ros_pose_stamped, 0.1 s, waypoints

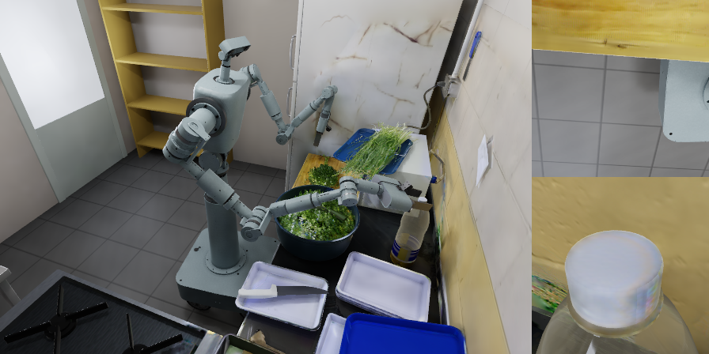R 865 -244 321, 91 29 -31, 30 -95 -1, 71. L 429 411 175, -18 -1 -98, -1 -100 1, 88. Base. Head -17 49. Camera 528 -1262 1045, -19 80 -56, 97 24 0
right_pose: {position: {x: 0.8647, y: -0.2441, z: 0.3206}, orientation: {x: -0.800, y: -0.121, z: -0.581, w: 0.092}}
right_gripper: {position: 0.0705}
left_pose: {position: {x: 0.4286, y: 0.4110, z: 0.1751}, orientation: {x: 0.996, y: -0.007, z: -0.088, w: 0.006}}
left_gripper: {position: 0.0876}
base: {forward: 0.0000, left: 0.0000, turn_left: 0.000}
head: {pan: -0.300, tilt: 0.848}

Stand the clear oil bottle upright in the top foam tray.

right_pose: {position: {x: 0.8670, y: -0.2444, z: 0.3204}, orientation: {x: -0.800, y: -0.121, z: -0.581, w: 0.092}}
right_gripper: {position: 0.0318}
left_pose: {position: {x: 0.4284, y: 0.4113, z: 0.1751}, orientation: {x: 0.996, y: -0.007, z: -0.088, w: 0.006}}
head: {pan: -0.296, tilt: 0.849}
